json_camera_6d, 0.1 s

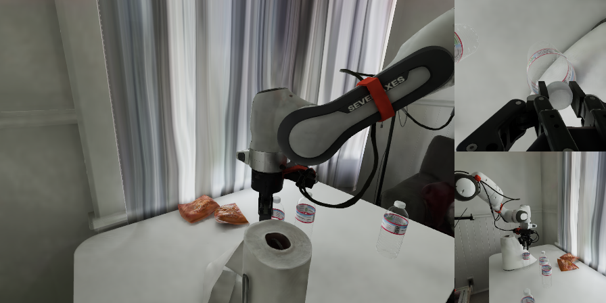R 96 199 570, 1 96 27, -17 27 -95, 28. Camera 547, 2 -95 -30
{"arm": {"position": [0.096, 0.199, 0.570], "rotation": [0.985, 0.040, -0.168, -0.173, 0.272, -0.947], "gripper": 0.028}}

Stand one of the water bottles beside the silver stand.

{"arm": {"position": [0.092, 0.199, 0.575], "rotation": [0.985, 0.061, -0.163, -0.173, 0.293, -0.940], "gripper": 0.000}}
